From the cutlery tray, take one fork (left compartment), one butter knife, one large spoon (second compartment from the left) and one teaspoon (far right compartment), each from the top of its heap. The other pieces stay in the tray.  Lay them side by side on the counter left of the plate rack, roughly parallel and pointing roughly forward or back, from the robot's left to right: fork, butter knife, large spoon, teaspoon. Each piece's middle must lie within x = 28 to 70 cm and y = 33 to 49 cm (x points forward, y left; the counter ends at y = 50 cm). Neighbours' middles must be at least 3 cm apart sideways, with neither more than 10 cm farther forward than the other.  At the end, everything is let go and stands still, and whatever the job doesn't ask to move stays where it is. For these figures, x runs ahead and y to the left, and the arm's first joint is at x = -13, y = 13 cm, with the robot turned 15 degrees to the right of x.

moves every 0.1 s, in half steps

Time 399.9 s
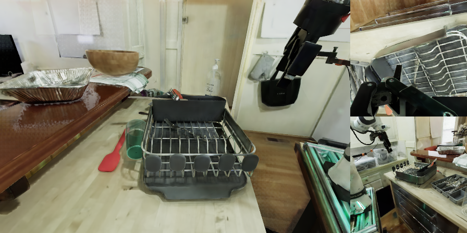C526 R569523352491595531460525412088e695452325

R486506525497498500460
R471510547494498500460
R456516571490496499460
R447520587489494501460
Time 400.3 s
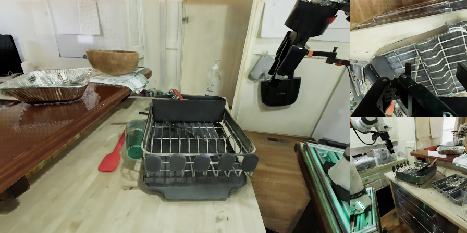C526 R567524356490595529460522411066e693451326

R443522595487494499460
R454516571491494498468
R452512567493494499477
R447508570493492499487
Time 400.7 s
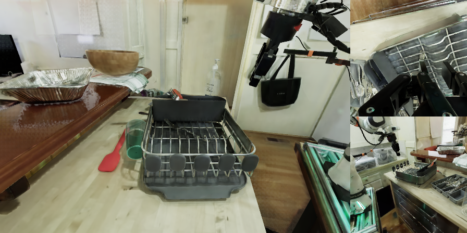C526 R560528368489597522461516409027e684446329

R441506579492492500500
R451504569493494499500
R448506572493494499500
R444508576493492499500
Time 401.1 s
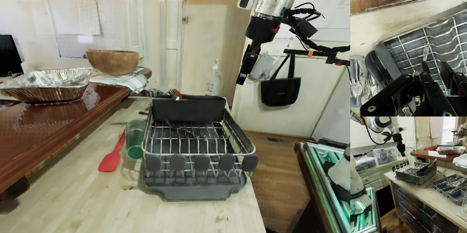C526 R555530377489598517463512408024e677442333

R440510583492492500500
R449508570493494499500
R447510573493494499500
R442510575492494500500
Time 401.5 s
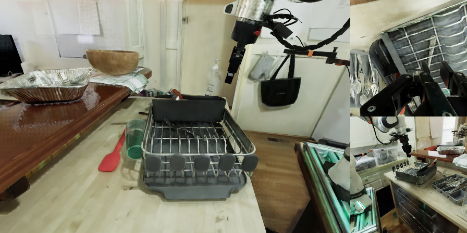C526 R549532388488599513465508407024e666440339

R437510584492492500500
R448508569492494500500
R445510569489494501500
R441510571487494502500
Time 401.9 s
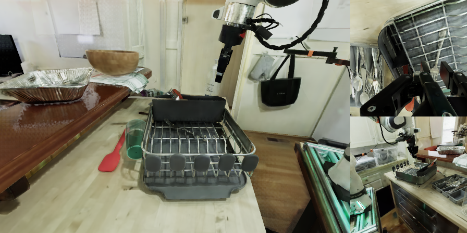C526 R543535398489599509467505406024e657438345

R434510578486494503500
R443508565489494503500
R442510569487494502500
R440510572487494502500
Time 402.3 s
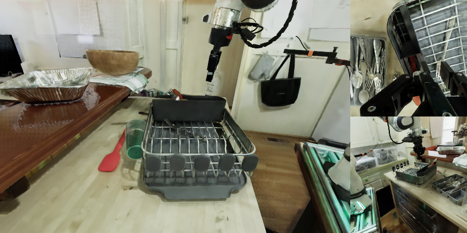C526 R537537408488599504469500405024e647439352

R436510579487494502500
R448508566489494501500
R448510566487494499500
R446510568487494499500
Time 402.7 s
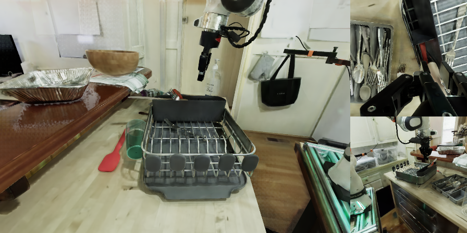C526 R531539417487599500470496405024e639441357

R441508576484494499500
R450504563487494499500
R448506569486494501500
R445508572486494501500
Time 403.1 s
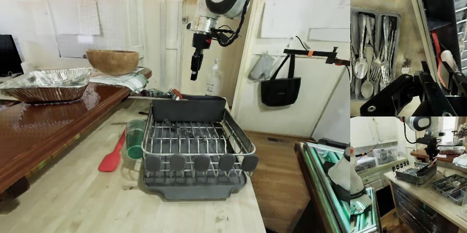C526 R525542427487599494472491404024e629445365

R438510579486492501500
R449506565489494501500
R445510569487494502500
R444512570486494501500
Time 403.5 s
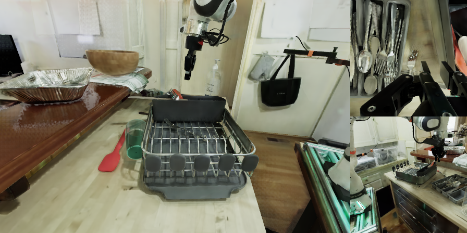C526 R520544436488599490474487404024e621450372

R438512579485492502500
R448508566487494502500
R445520566487494502500
R442530563487494502500
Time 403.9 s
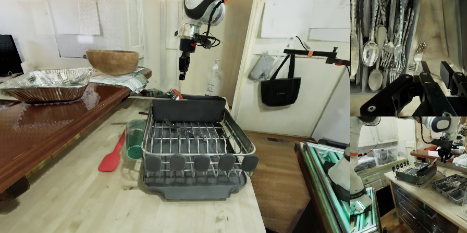C526 R514547447488598484475481405024e612460381

R435536568487494502500
R444530555490494502500
R446542551492494503500
R445552545492494503500
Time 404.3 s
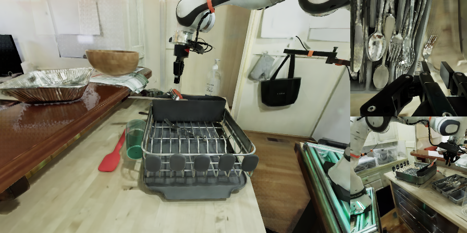C526 R508554454489597481476478405024e605471389

R445556539490494505500
R453546533492496503500
R457544526493496505500
R464538519496496504500
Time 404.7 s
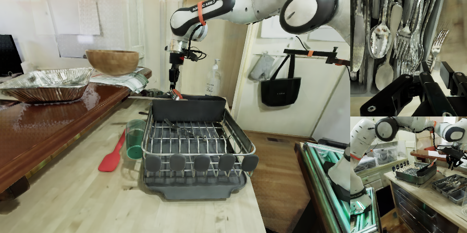C526 R503563458489597478477476406024e600482394

R468532511496498504500
R473524508496498504500
R478518507496498504500
R482512505496498504500
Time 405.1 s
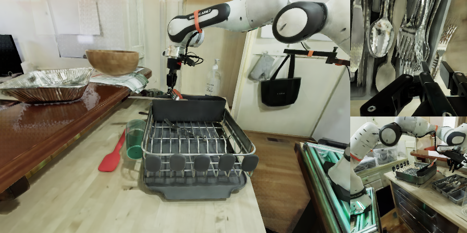C526 R501569460489597478478476405024e598488396

R483508504
R485508505
R486508503
R486508503
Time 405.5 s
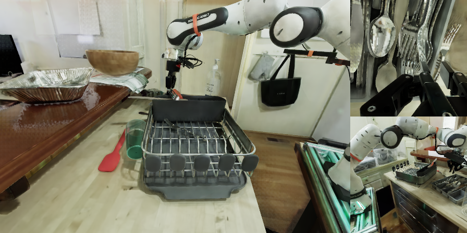C526 R499572460489597478478476405024e597492397

R487504502
R489498501
R490492502
R492490500
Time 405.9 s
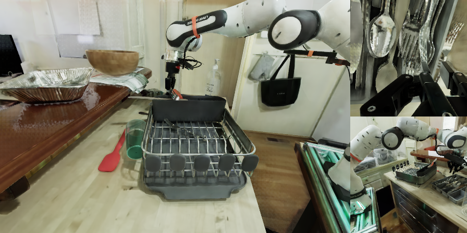C526 R499574461489597478478476405024e597493397

R492488500
R493490499
R494492500
R497496500
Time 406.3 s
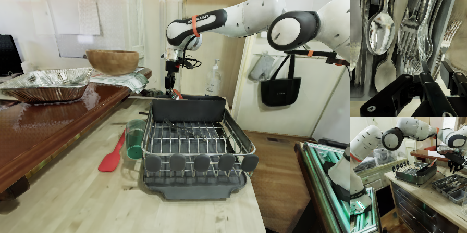C526 R498573460488597477478475406024e597494398

hold
hold
hold
hold
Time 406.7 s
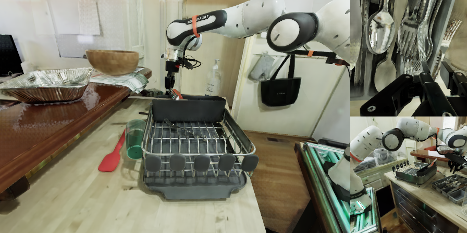C526 R498573461487596476479474406024e597495398

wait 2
R495524506502498504500
R489544509502498510500
R488548510503498511500
R492554506503500508500
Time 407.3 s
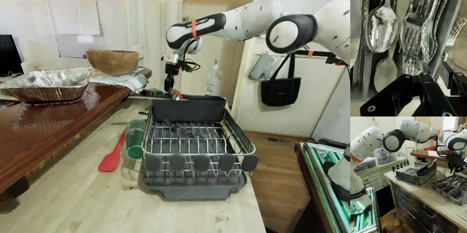C526 R496577461485596476481473405024e596496399

R496550499
R495542493
R495528493
R497524494
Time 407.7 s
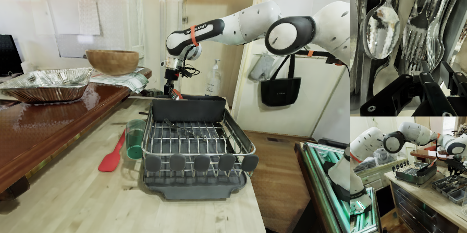C526 R496583461484596476482473405024e596497399

R496522496
R496522496
R496522496
R497524494
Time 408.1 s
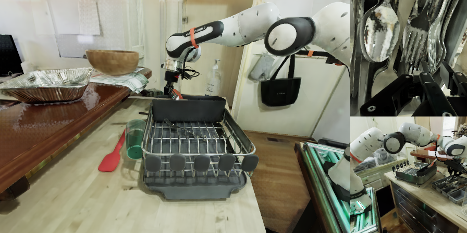C526 R496585460484596476482473406024e596498399

R497524494
R497518497
R497516497
R499512499
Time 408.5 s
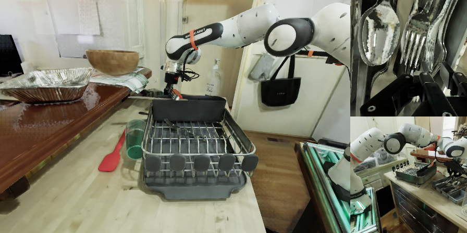C526 R496587460484596476482473406024e596499399

R499510499
R499508499
R499508499
R499508499
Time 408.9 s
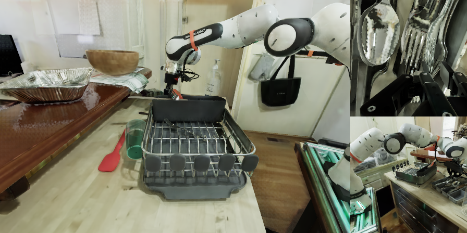C526 R495588460483596476482473405024e596498399

R501506499
hold
R504498498
R504498498
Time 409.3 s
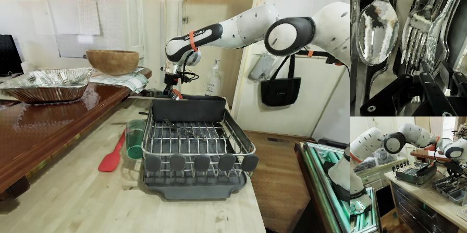C526 R495589460482596477481474405024e596498399

R504498498
R504498498
R504498498
R504498498
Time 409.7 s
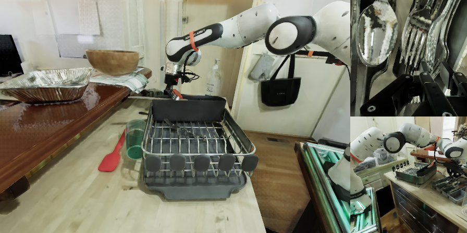C526 R495589460483596477481474405024e596497398

hold
R501498499500500500475
R500498500500500500475
R500498500500500500479
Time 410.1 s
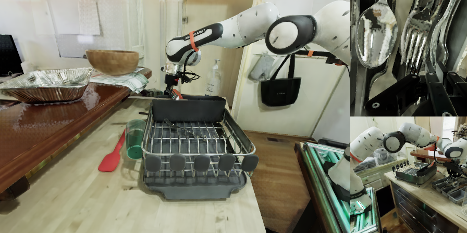C526 R495589459483596477481474405012e596497398

R499498501500500500489
R497498497
R497496497
R499492499
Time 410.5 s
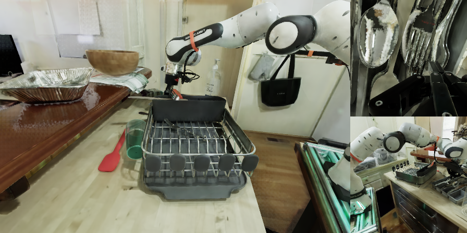C526 R496589460483596478481474405002e596497398

R499486499
R499470499
R499456499
R501436499
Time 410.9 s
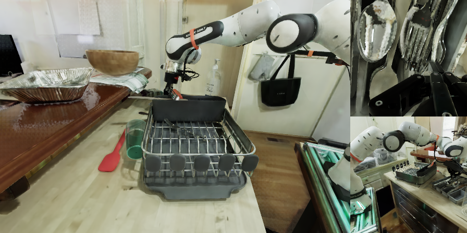C526 R495585460483596478482475405002e596495398

R503420500
R504438501
R503460503
R504484504
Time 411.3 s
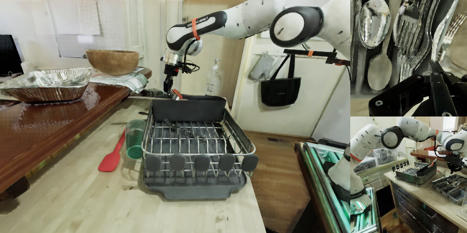C526 R495576459482596478483475405002e597491397

R504500504
R506504505
R505504507
R505504507
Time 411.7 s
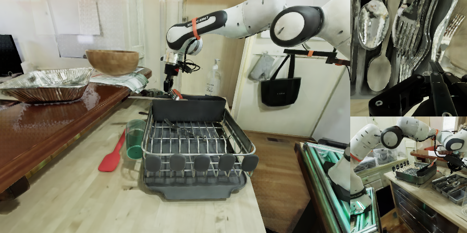C526 R495576459483596477482474405002e597491397

R502504507
R499502507
R497502506
R496502504
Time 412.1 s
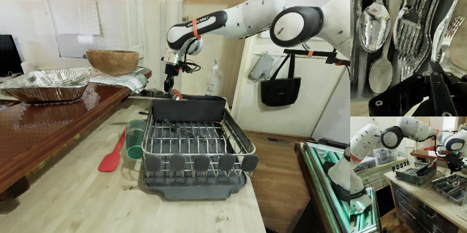C526 R496576459483596477481474405002e597492397

R496502504
R497502503
hold
hold
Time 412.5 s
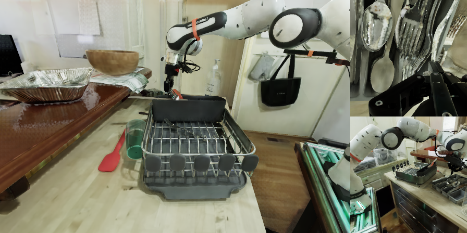C526 R495576460483596477481474405002e597492398

hold
hold
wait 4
R504474487497494500498
R507448474496488502498
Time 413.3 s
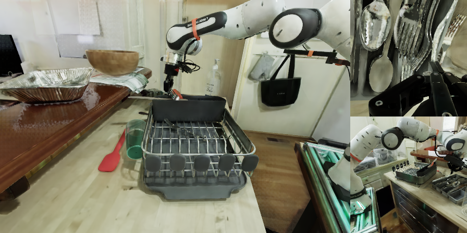C526 R495576459483596477482474405002e597493398

R511406456493480502498
R519374441490474502498
R521352427489470503498
R522346420489468503498
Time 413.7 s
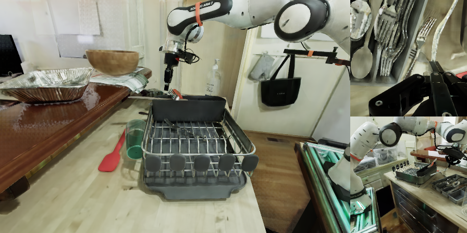C526 R496559451486594470492468406002e599487396

R513360403490468505498
R505378391492470503498
R494414388494476503498
R488446392496482502498
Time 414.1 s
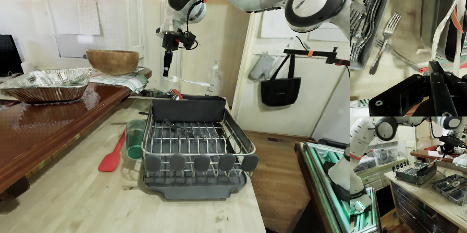C526 R495541437488592464504464407002e601479392

R485468394497486500498
R494484421497490500498
R491492421
R486494420
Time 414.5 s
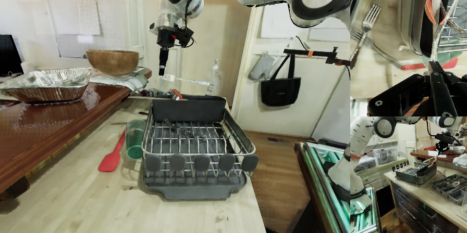C526 R492538426490592462509463408002e600476388

R479496410
R480496424
R478496420
R478498417
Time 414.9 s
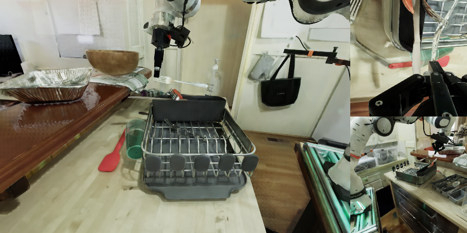C526 R487537413491592461510462408002e599473384

R473498411
R481500426
R481500423
R481502420
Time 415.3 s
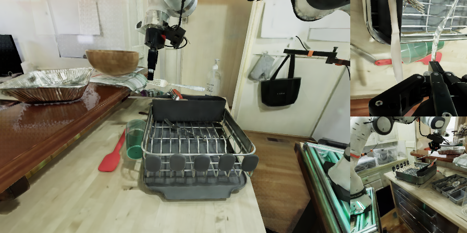C526 R483537403491592461510462408002e599471380

R479502413
R485502427
R485502424
R485504421
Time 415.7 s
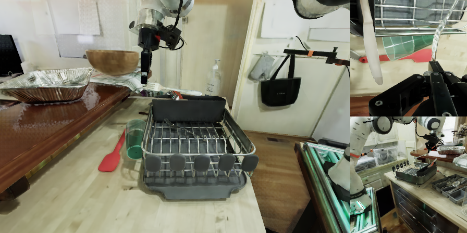C526 R478538391491592461510462408002e598470376

R483504412
R488504427
R490506425
R489506423
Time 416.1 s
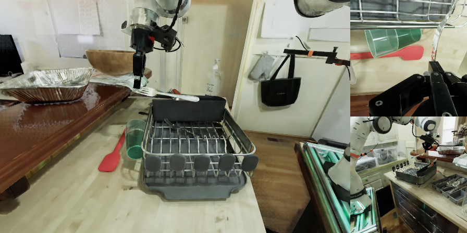C526 R475539379491591460510461408002e597469372

R489508414
R493506431
R494508427
R494510424
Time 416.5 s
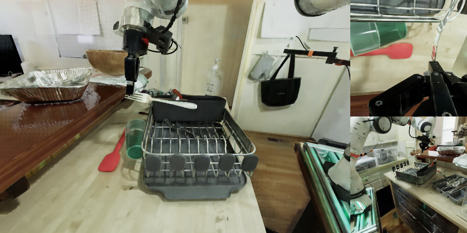C526 R472539368491591460510461408002e596469369

R492510417
R495510431
R494510429
R494510427
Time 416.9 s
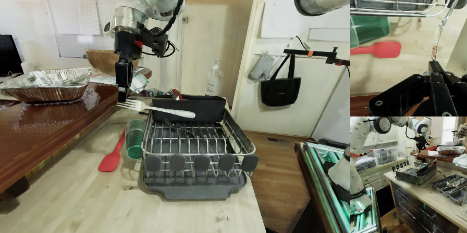C526 R469541356491591460510461408002e595469365

R491512418
R493510434
R490512428
R487514426
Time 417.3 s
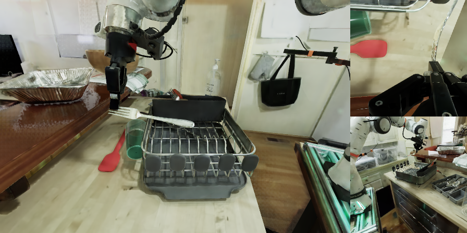C526 R468541344491592461509462408002e593469361

R484518417
R484518431
R481520429
R478520426
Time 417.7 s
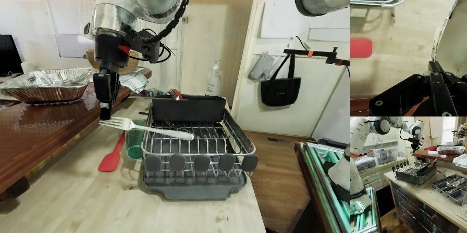C526 R466543332491592461509462408002e592469357

R474520416
R474516430
R471520428
R468524425
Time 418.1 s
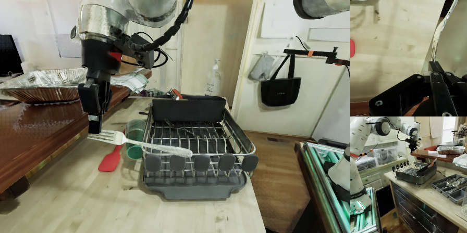C526 R464545321491592462509462408002e590472354

R465530417
R469526431
R467538432
R467548435
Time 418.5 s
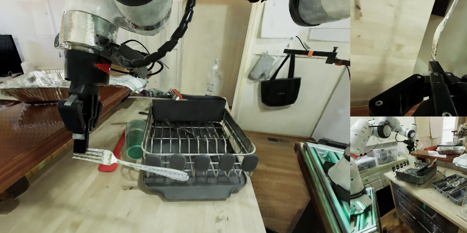C526 R462549310491592462509462408002e587476350

R466558431
R471550443
R471560449
R471568455
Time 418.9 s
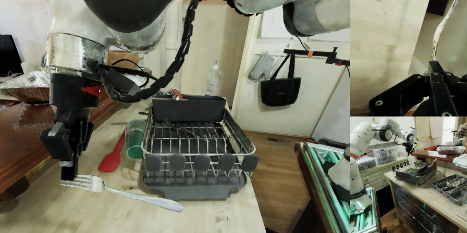C526 R460556302491592462509462408002e584480347

R470580456
R476568464
R477576471
R478580480
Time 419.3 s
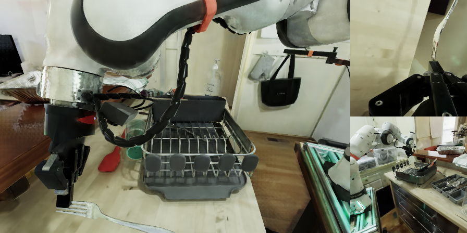C526 R458568297491592461509462408002e581487344

R479588484
R480574487
R483570489
R484562491
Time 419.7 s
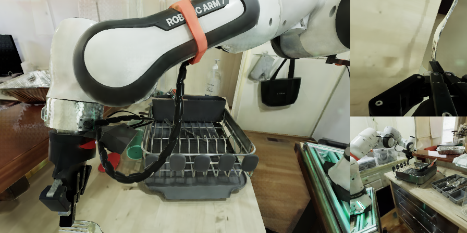C526 R457579296492592461507462408002e578493344

R484556494
R484552494503498506498
R486544495503498506498
R487538494502496507498
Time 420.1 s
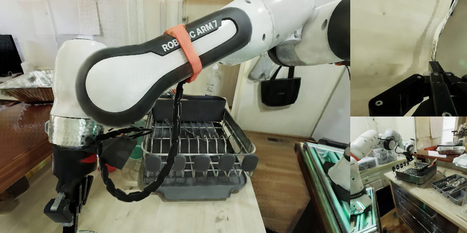C526 R457585296492592461506462408002e577497343

R487532494502496507498
R487526494502496507498
R487520494502496507498
R490520493502496507498
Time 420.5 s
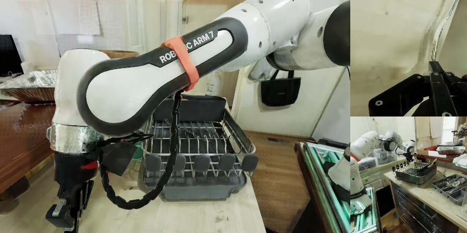C526 R456589296492592461506462408002e576499343

R490522493502496507498
R491522492503496506498
R491518492503496506498
R491514492502496507498
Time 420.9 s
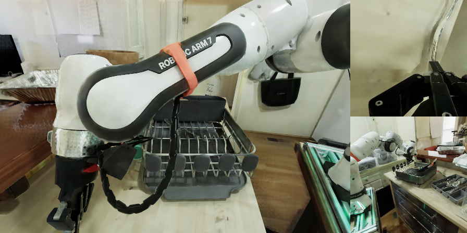C526 R456591296492592461507462408002e576501343

R491510495502496507498
R491506495502496507498
R491506495503496506498
R494506495503496506498
